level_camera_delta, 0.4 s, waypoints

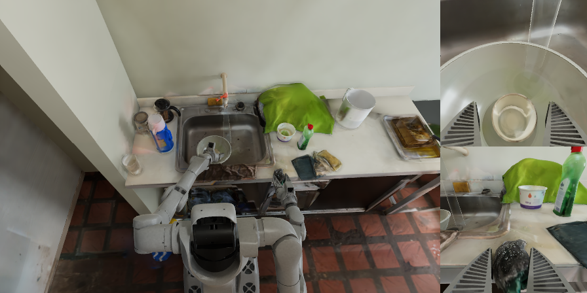R 335 1325 665, -4 38 92, 100 -1 4, 64. L -65 1427 905, 16 75 64, 97 0 -23, 118. Camera 1342, -2 83 56, 100 2 0

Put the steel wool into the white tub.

R500498490501500501502 L479399453507500498501
